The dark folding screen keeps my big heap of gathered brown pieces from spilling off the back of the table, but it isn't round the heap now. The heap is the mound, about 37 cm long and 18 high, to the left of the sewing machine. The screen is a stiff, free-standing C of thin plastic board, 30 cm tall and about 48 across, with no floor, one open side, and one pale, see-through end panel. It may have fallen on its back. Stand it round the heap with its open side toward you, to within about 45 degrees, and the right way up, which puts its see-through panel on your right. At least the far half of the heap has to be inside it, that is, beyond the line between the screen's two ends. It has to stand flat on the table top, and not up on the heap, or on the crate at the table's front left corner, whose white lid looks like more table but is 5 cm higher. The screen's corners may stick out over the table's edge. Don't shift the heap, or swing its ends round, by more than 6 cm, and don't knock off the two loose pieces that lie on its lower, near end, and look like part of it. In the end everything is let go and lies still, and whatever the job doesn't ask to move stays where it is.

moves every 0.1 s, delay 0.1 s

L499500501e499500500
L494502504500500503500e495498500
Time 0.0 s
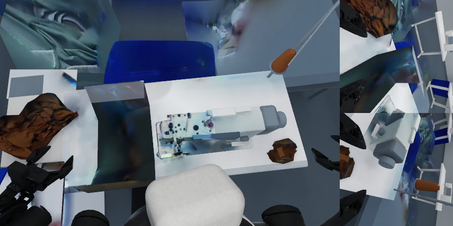C572 R647711289460558572586497550092e606695194 L399712281528558577593504463093e435695171

L488503509500501506500e489496500
L484506513500502509500e483494500
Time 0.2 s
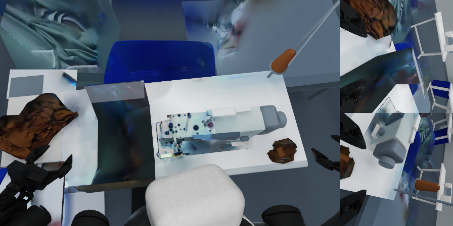C572 R647711289460558572586497550092e606695194 L397712283526558577593507463093e433694171

L479507518500502512500e478492500
L477508522501503514500e474489501
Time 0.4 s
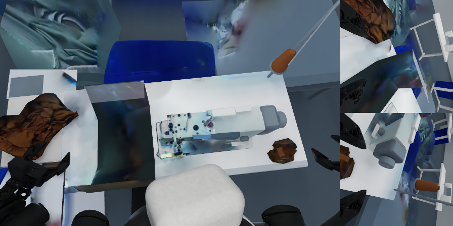C572 R647711289460558572586497550092e606695194 L393713286522560577592514463093e430693172

L476507527502505516500e469487502
L475507530502506518500e466484504
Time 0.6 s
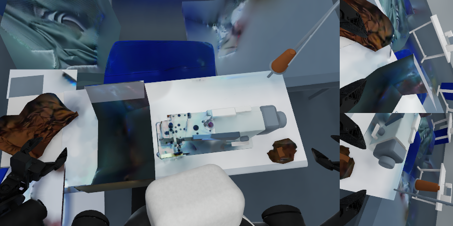C572 R647711289460558572586497550092e606695194 L388714291517560578589525461093e424691172

L476507534502506519500e463481507
L480506537504508520500e461478509
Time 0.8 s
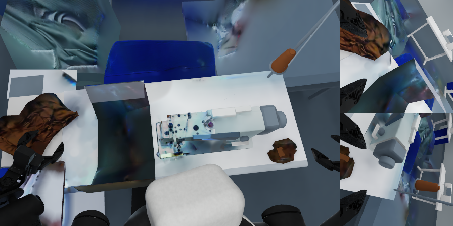C572 R647711289460558572586497550092e606695194 L383715298512560579583538459093e417688173

L485506539505510520500e461476511
L490507539505511520500e461473515
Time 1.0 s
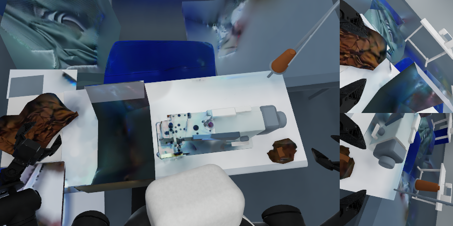C572 R647711289460558572586497550092e606695194 L379715307508557582574551457093e410683175

L497506539506512519500e461471518
L504506537507514518500e462468521
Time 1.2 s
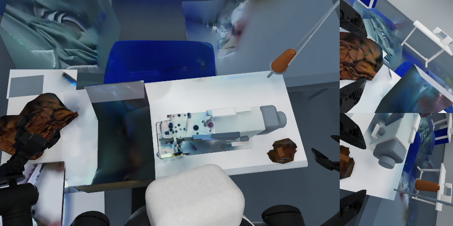C572 R647711289460558572586497550092e606695194 L377715315506553584563564455093e402678179

L510508533507515517500e464467525
L516509528507517515500e467466528
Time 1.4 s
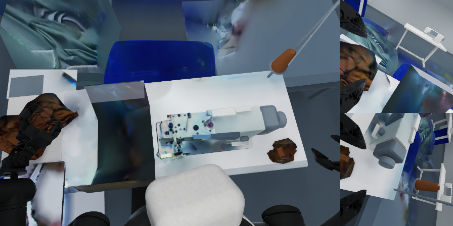C572 R647711289460558572586497550092e606695194 L378714323508548587549574455093e395672183

L522510523507518513500e470465531
L523510516507518511500e474465534
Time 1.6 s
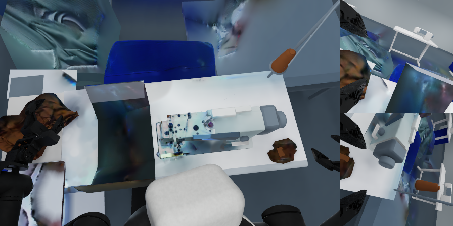C572 R647711289460558572586497550092e606695194 L382715329514543589536582455093e389665189

L526510509506519509500e478466536
L526510502505519507500e482467538
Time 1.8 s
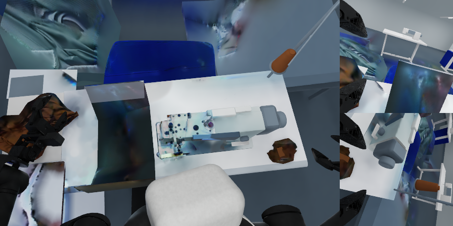C572 R647711289460558572586497550092e606695194 L387715332523538590525587457093e384658196

L525508497504519505500e486468539
L523506492503518503500e490470540
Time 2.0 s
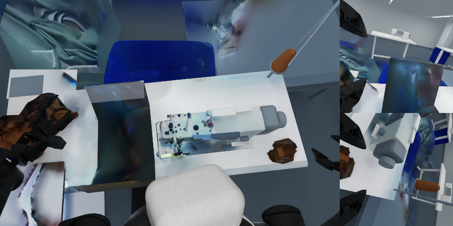C572 R647711289460558572586497550092e606695194 L393715333534534588516590459093e381652204

L520503489502517502500e493472540
L518501487500516500500e497474539
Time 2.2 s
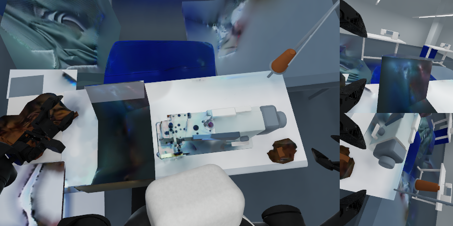C572 R647711289460558572586497550092e606695194 L398715331544531584510592461093e379646212

L514498487499514499500e500477538
L511495489499513499500e502480536
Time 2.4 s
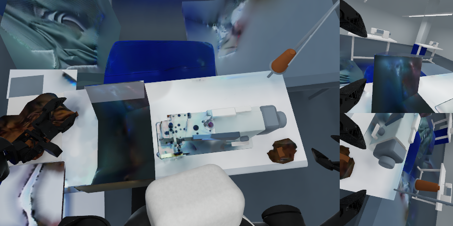C572 R647711289460558572586497550092e606695194 L402714329553530579507592461093e379641219

L508493489499511499500e504482532
L506491492498509499500e505485529
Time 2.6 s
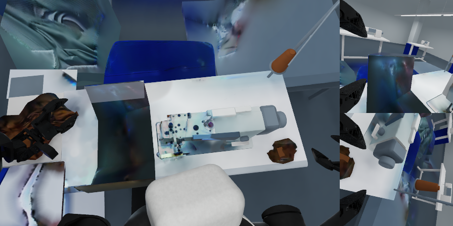C572 R647711289460558572586497550092e606695194 L404712327561528574505592461093e380637226

L505493492497508499500e506487525
L503491496498506499500e506490522
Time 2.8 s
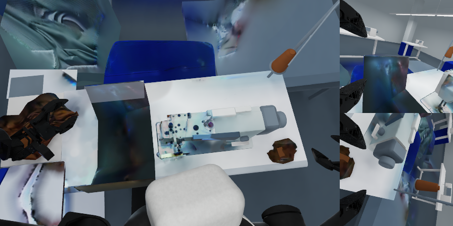C572 R647711289460558572586497550092e606695194 L406709325565528570504591459093e381634231

L503494496498505499500e505493518
L502496497498504499500e504495513
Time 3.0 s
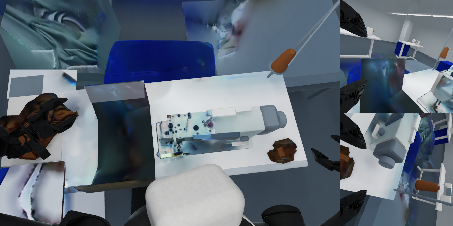C572 R647711289460558572586497550092e606695194 L406707324568528567503591459093e382632236

L501498498e503497508
Le501498503
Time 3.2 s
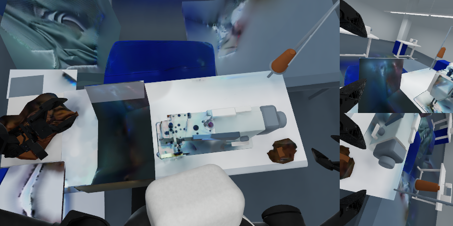C572 R647711289460558572586497550092e606695194 L407706324570528565503590457093e383632238

hold
hold
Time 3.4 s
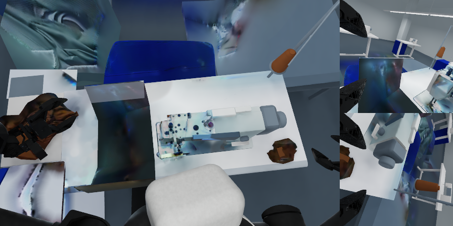C572 R647711289460558572586497550092e606695194 L407706324570529565503590457093e383631238

hold
hold
L505501504500501500482
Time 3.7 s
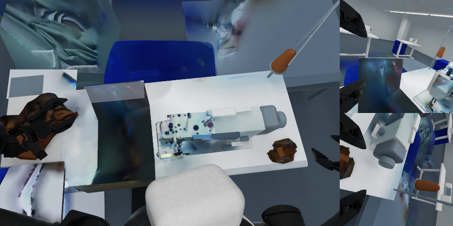C572 R647711289460558572586497550092e606695194 L407706324570529565503590457093e383631238

L509503508500502499482
L512504509500503499485
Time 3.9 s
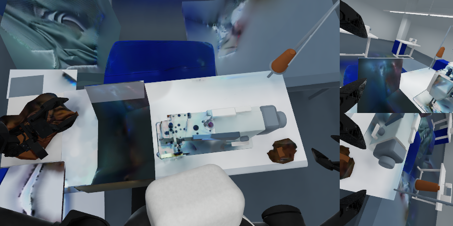C572 R647711289460558572586497550092e606695194 L408706325571528565503590457086e383631240

L512506508500504499493
L512505508500503499500
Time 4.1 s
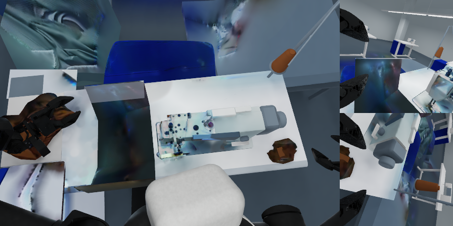C572 R647711289460558572586497550092e606695194 L410707326573527563503591458075e385632243

L510506507499503499500
L510505507499503499481
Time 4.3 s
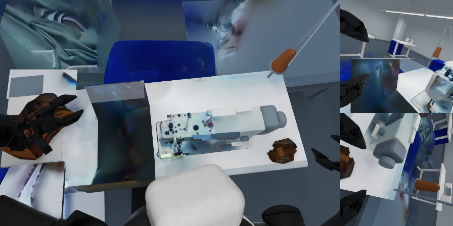C572 R647711289460558572586497550092e606695194 L413708328574527562503590457074e387633247

L511506508500503499481
L511504509500503499485
